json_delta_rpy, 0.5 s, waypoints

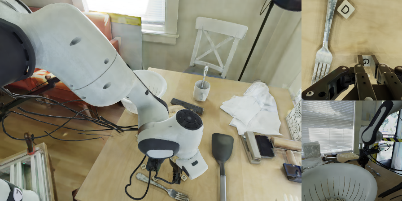R 541 -153 15, 0 0 -100, 69 72 0, 17. Camera 328 -348 688, 35 63 -70, 87 -50 -2

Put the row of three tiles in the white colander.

{"arm": {"position": {"x": 26.1, "y": 148.9, "z": 127.5}, "rotation": {"roll": -0.3, "pitch": 0.0, "yaw": -0.2}, "grip": 0.00}}
